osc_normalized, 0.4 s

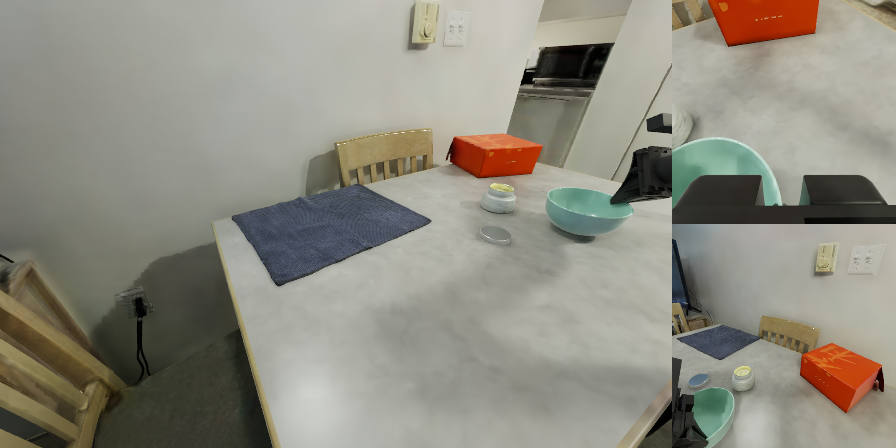R 369 -185 71, 75 -29 -60, -44 -89 -12, 3. Camera 183 636 351, 76 -40 -51, -48 -88 -3

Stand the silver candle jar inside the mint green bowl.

[0.002, 0.001, -0.002, 0.000, -0.005, 0.001, -0.92]
